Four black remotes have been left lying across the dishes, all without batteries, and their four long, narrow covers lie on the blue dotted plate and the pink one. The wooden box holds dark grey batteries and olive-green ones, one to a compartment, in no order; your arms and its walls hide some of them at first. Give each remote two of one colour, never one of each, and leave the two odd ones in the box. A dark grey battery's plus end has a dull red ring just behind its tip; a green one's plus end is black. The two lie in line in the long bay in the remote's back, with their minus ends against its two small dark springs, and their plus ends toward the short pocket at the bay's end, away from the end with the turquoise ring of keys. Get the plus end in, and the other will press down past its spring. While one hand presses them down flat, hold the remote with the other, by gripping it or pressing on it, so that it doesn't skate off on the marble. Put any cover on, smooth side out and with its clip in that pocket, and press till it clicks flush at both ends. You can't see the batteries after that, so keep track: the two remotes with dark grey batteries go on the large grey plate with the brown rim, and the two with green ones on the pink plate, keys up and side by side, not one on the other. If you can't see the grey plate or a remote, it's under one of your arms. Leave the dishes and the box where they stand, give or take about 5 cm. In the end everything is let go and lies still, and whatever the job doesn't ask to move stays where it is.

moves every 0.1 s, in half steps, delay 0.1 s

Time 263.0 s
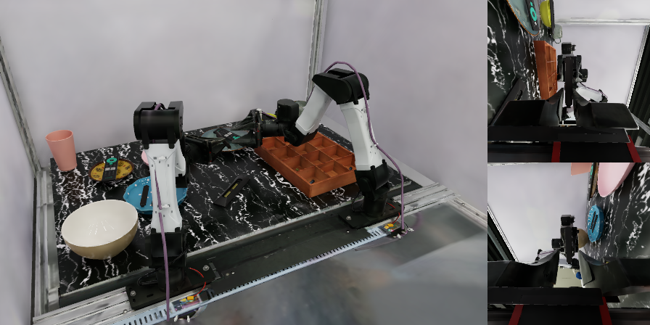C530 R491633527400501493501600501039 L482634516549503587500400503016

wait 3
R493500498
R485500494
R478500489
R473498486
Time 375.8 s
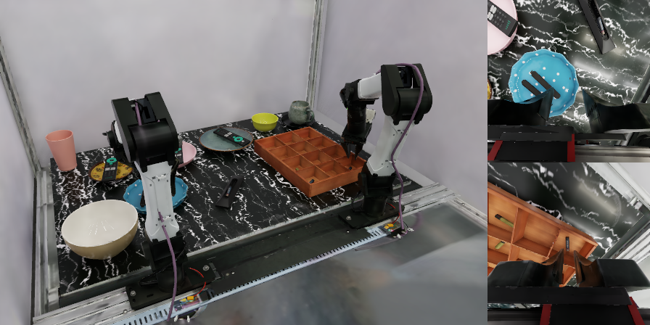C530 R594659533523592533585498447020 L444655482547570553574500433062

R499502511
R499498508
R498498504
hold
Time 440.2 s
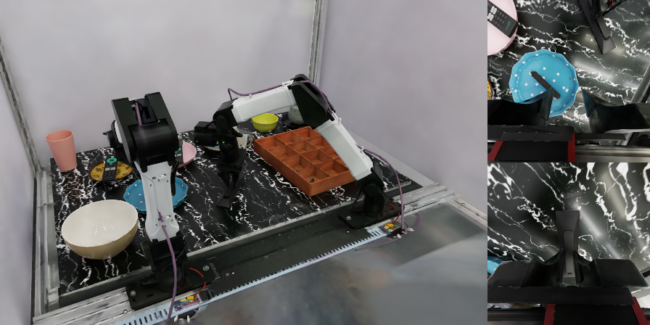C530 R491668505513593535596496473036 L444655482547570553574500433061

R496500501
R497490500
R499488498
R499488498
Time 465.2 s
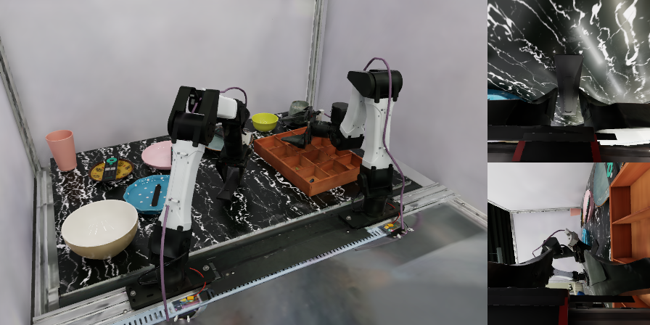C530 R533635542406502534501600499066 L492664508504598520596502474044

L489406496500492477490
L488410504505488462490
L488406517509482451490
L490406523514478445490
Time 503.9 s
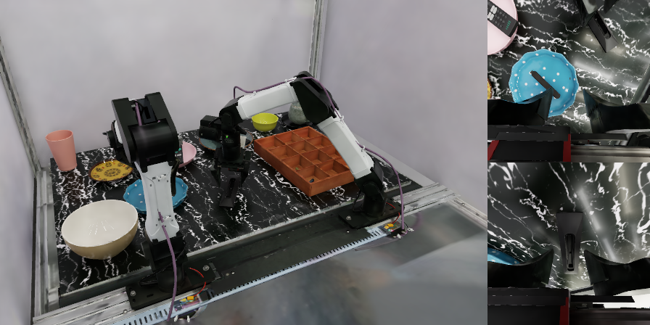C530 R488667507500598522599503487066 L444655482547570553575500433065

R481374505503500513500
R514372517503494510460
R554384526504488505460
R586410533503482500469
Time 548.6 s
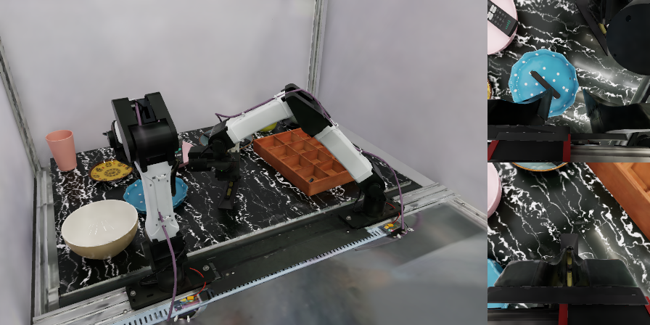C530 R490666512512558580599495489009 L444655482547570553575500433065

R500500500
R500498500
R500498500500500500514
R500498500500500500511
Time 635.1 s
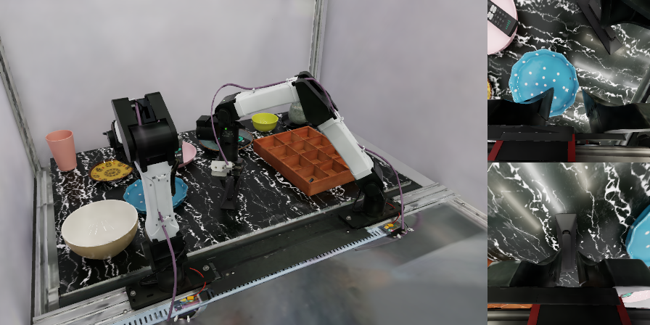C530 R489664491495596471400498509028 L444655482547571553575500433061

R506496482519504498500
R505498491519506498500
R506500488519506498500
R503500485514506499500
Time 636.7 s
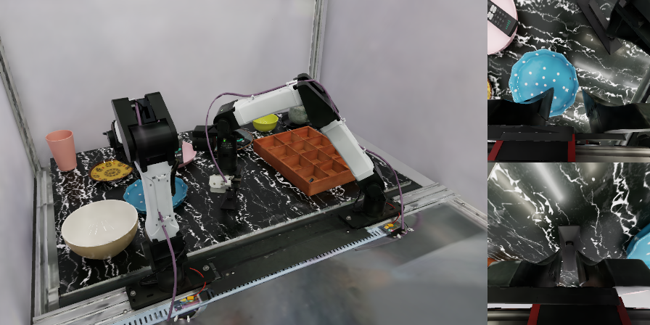C530 R490666488498599483401499511028 L444655482547571553575500433061

hold
hold
hold
R503502500
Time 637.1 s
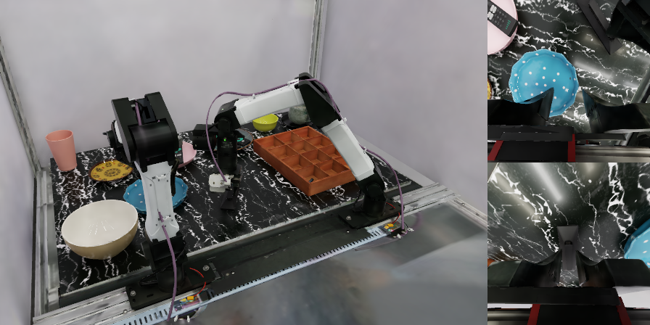C530 R489665488497599484401498511028 L444655482547571553575500433061

hold
R503502500502500499479
R503502500502500499479
R503502500502500499486
hold
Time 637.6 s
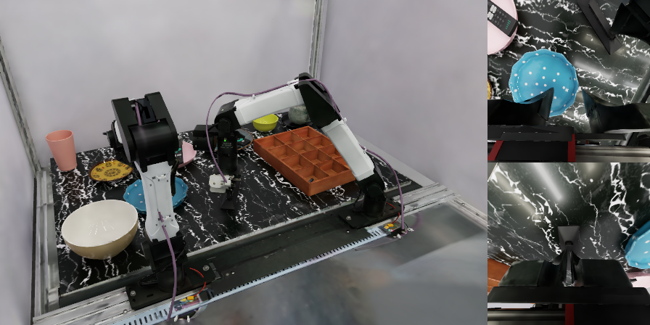C530 R489666488497599484401499511004 L444655482547571553575500433061

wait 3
R500506500
R503512500497500497500
R503514500
R500516500499500496500
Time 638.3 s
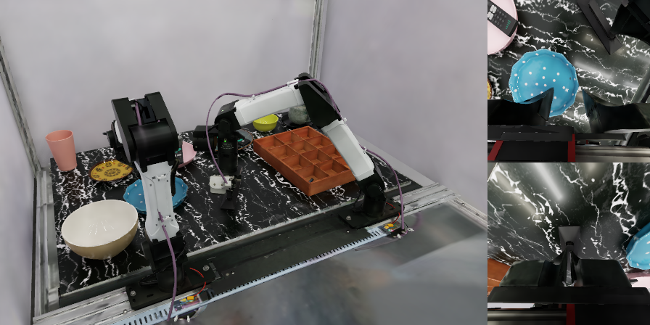C530 R490666488498599484401499511004 L444655482547571553575500433061

R503520500
R503526500498500494500
R512542498497500487500
R520560496496500483500
R532586495494500474500
R545608492494500467500
R546606493494500467500
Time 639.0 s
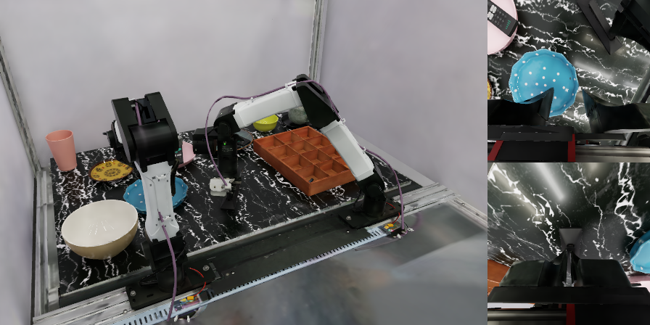C530 R490669488500599484401502511004 L444655482547571553575500433061

R549610491492500465500
R549608491492500465500
R549608491492500465500
R535578495493500475500
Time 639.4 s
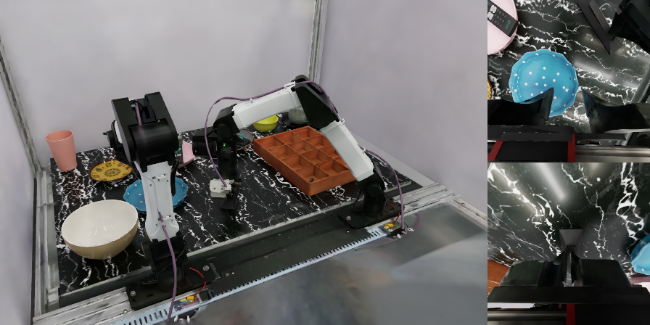C530 R490669488500599485401502511004 L444655482547571553575500433061

R520548496495500484500
R513532497495500491500
R507518499496500495500
R507520499496500495500
R507520499495500494500
R507522499495500494500
R507522499495500494500
R507520499495500494500
R507522499495500494500
R507520499495500494500
R506520498496500495500
R506520495496498495500
R506520495496500495500
R506520495496500495500
R506518495496500495500
R506518495496500495500
R506518495496500495500
R506518495496500495500
R506518495496500495500
R506518495496500495500
R503510497499500498500
R500504500502500499500
R493470501502500509500
R483438501504500517500
R484438503504500517500
R484440503504500517500
R485442504504500517500
R485442504504500517500
R491444533503500516500
R495448563503500513500
R499454581503500510500
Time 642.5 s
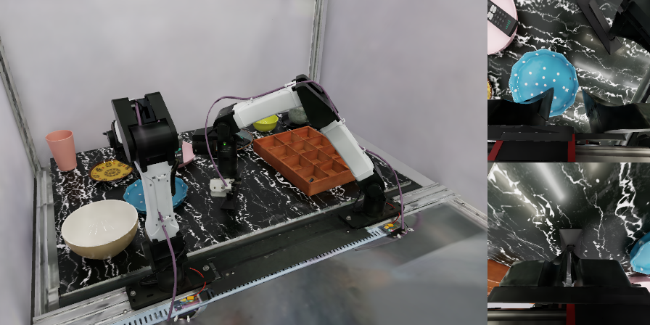C530 R490668489499599484401501510004 L444655482547571553575500433061

R501460587503500507500
R498460571503496507500
R493466555504494505500
R497474544503494503500
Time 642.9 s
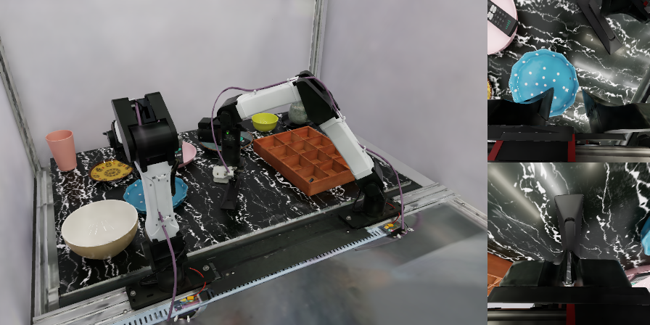C530 R492665502497599484401499513004 L444655482547571553575500433061

R496480537503494500500
R498484530
R498482530
R496480524
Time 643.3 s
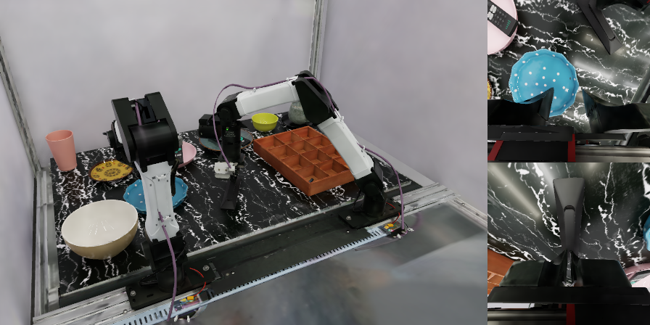C530 R492666505499599483401500511004 L444655482547571553575500433061

R494484518
R493490513
R493498511
R493498511
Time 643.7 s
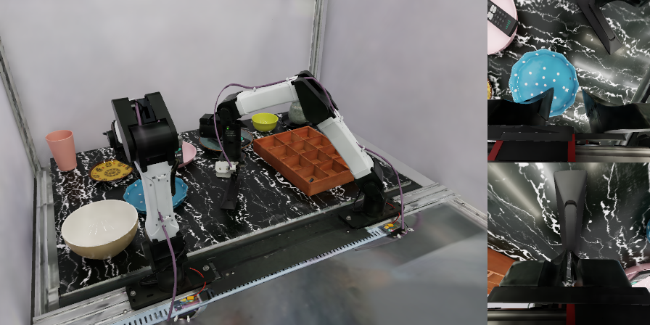C530 R493666506499599483401500510004 L444655482547571553575500433061

R493498511
R493498511
R495496509
R496496511
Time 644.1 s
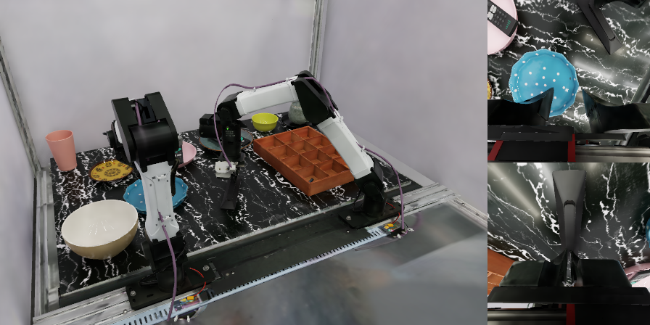C530 R492666506498599483400500510004 L444655482547571553575500433061

R496496511
R496496511
R496496508
R498496507
R497496505
R499496506
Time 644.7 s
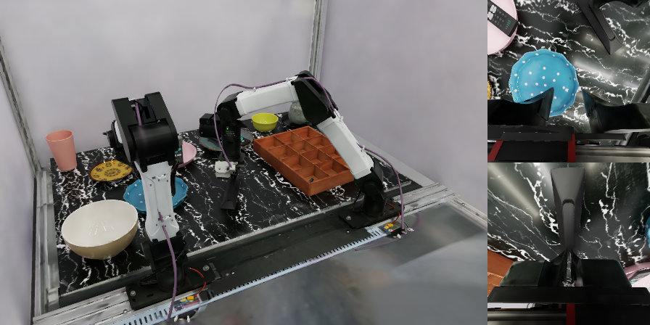C530 R492666507498599483401499510004 L444655482547571553575500433061

R498496504
R498496504
R498496501
R498496501
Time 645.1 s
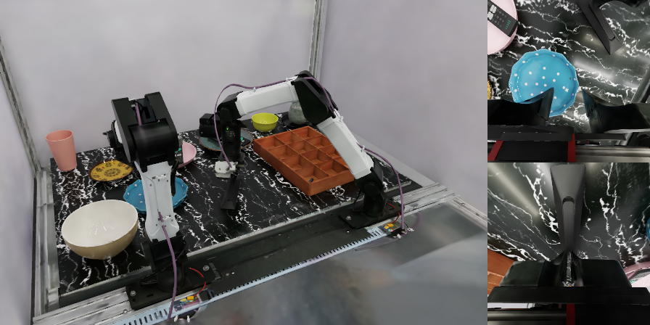C530 R492666507498599484400499510004 L444655482547571553575500433061

R497496500
R497496500
R497496500
R497496500
R497496500
R497496500
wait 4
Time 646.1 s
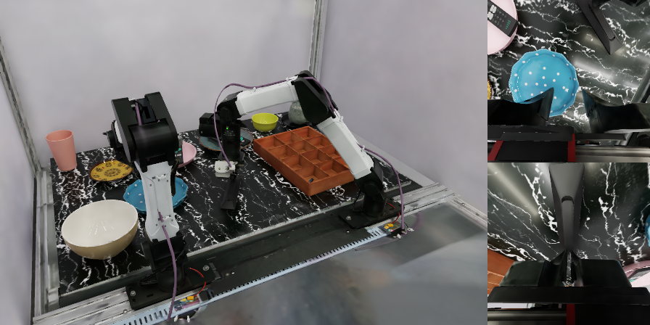C530 R492666507497599485401499510004 L444655482547571553575500433061

hold
R503504500
R504508502499502498500
R504512502
R504514502497502497500
R506520501498502494500
R506524501497500493500
R513540497496500488500
R523552494493500485500
R537572488490502478500
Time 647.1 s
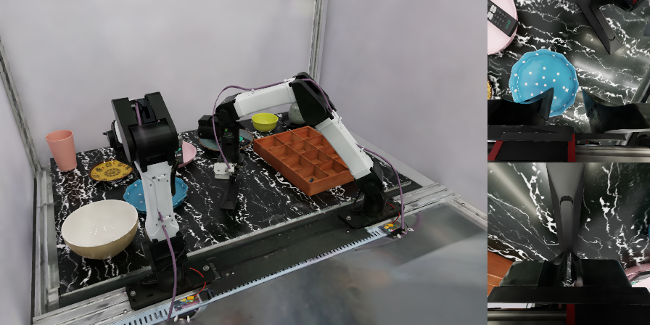C530 R491668508499599484401500510004 L444655482547571553575500433061

R549598484489502470500
R550602482488502469500
R555606481486502467500
R555604481486500467500
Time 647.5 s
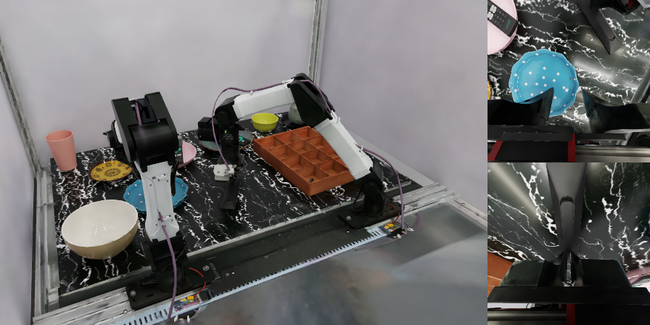C530 R492669508500599484401502510004 L444655482547571553575500433061

R555604481488500469500
R540574486491500479500
R526544491494502487500
R521530494497502493500
R515514496497502497500
R515516496
R515518496
R515518496
R515518496
R515518496
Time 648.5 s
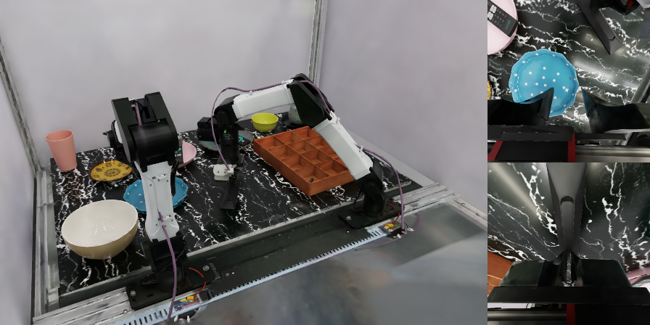C530 R492669508500599484401502510004 L444655482547571553575500433061

R515518496
R515516496498500494500
R515516496497500493500
R515516496497500493500
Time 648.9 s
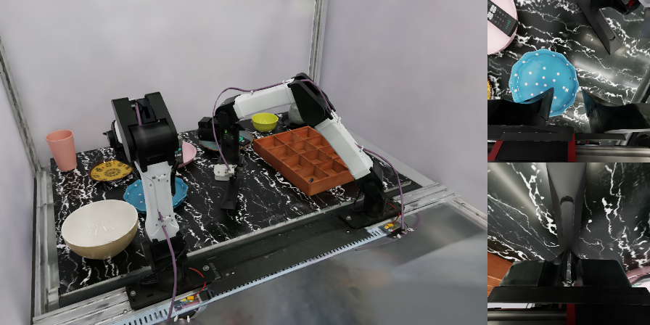C530 R492669508499599484401501510004 L444655482547571553575500433061

R515516496497500493500
R515516496497500493500
R515516496497500493500
R515516496497500493500
R506510498497500497500 L497494503499492486500
R500502500500500500500 L495488507496486473500
R498490501 L495482509496478460500
R496476501 L494476512495474453500
R496460501 L499468514495474450500
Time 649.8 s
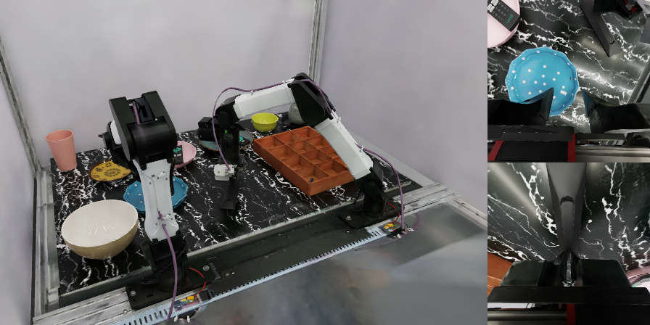C530 R492669508499599484401501510004 L443655482551566555579489440061

R493444503 L501464517496474447500
R494442479498500501540 L500464518496474444500
R496448454496500501540 L501466517496472444500
R504470422490500500540 L500464518496472444506
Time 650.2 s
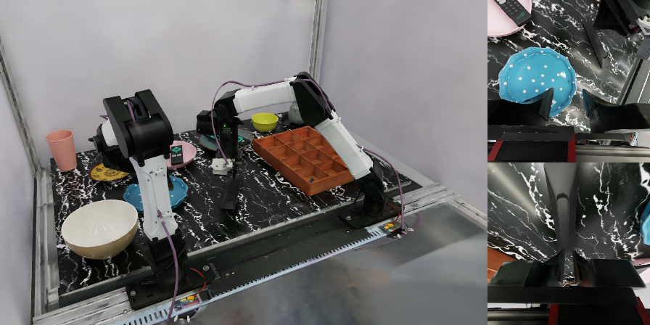C530 R490664507499599484401500511045 L442652483557555561582466454062

R500474402487500503519 L498462520498474447506
R499474413488500504514 L500468518500482459500
R490466444493502511505 L497472518500480459500
R485462476497504513500 L495472517500478456500
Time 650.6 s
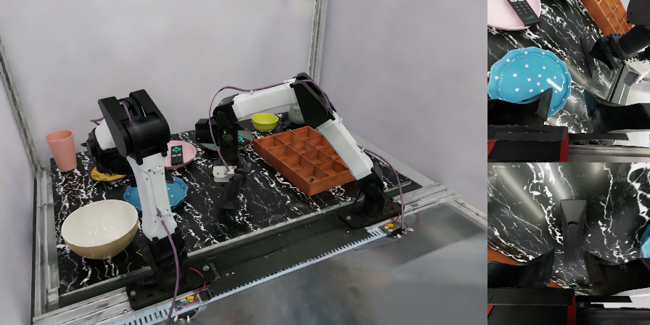C530 R492665496502598480400504508061 L441649485559547566579452463067

R488462489499504511500 L493470516499474452500
R490464490499504511500 L493474513497474448500
R491464492498502510500 L496474514497474446500
R491466492498502510500 L494472515497474446500
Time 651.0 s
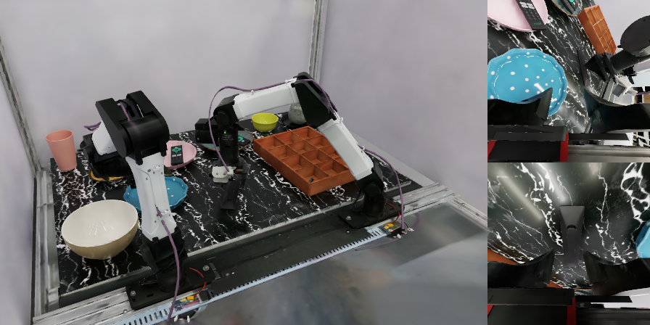C530 R491664496500598480401502510061 L440647487558537573572435475067

R494476492498500507500 L493470516497474446500
R496490495 L488466517500474449500
L485460520501474450500
L484458518502474452500
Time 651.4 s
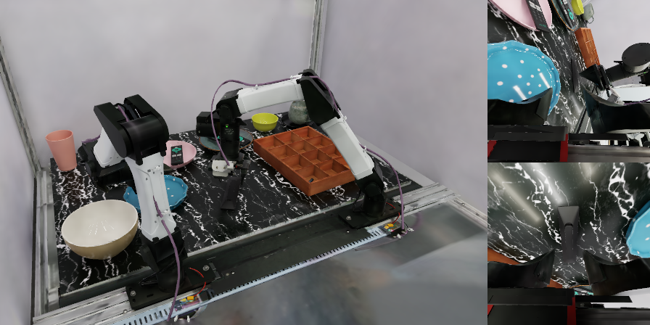C530 R491660495496598479401498511061 L439646488555526580555417489067

L482454519503474453500
L480454519505474455500
L480456519503474453500
L478458518502472455500
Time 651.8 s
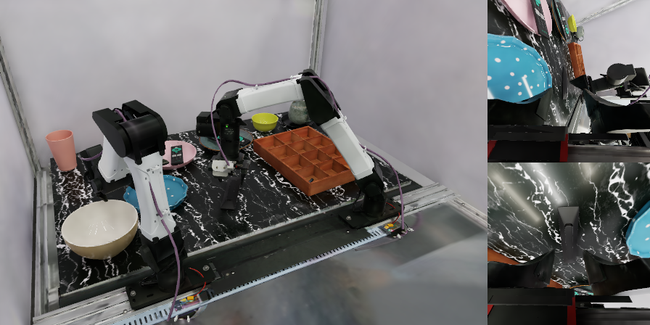C530 R491660495496598479401498511061 L438643490549516586535406497067

L478458518502470458500
L475458517500468459500
L477466516503472472500
L474470516502472470500
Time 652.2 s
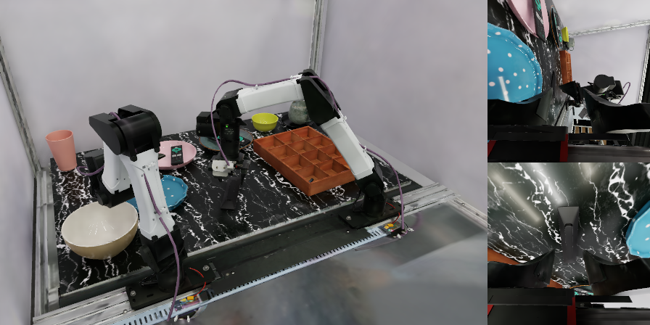C530 R491660495496598479401498511061 L437639491542509590514401503067

L476472515502470468500
L480478514501474473500
L483482511502480483500
L485484510505486493500
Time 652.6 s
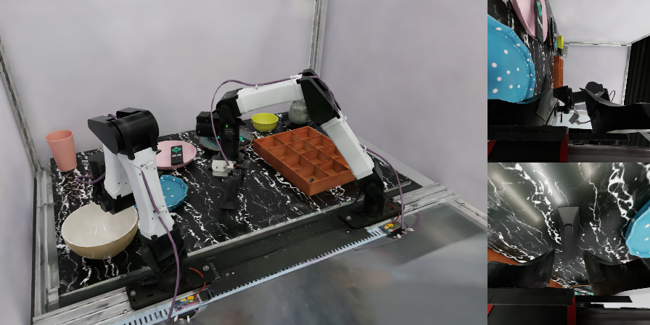C530 R490660495496598479401498511061 L435637492535506594499400506067

L485488507504490499500
R503504500 L489490506506492501500
R503504500 L489494506504492502500
R501504502 L491494505504492502500
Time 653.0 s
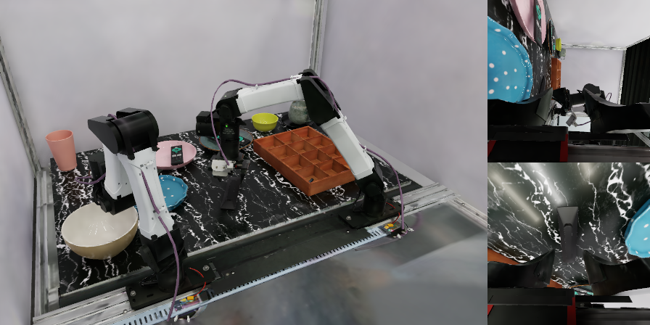C530 R490660495496598479401498511061 L434636493533504594498400505067

R503504500 L494498502503494503500
R501504502
R503504500
R501504502
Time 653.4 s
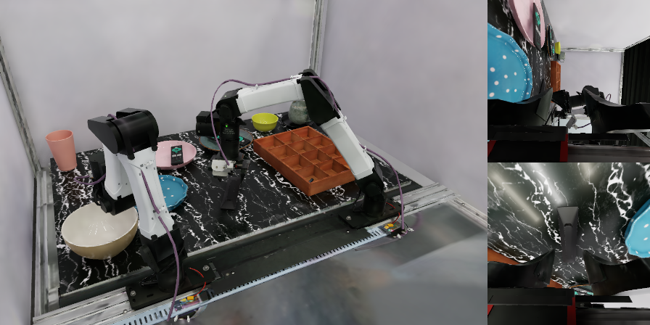C530 R490660495496598479401498511061 L433636493530503595499400504067

hold
hold
hold
hold
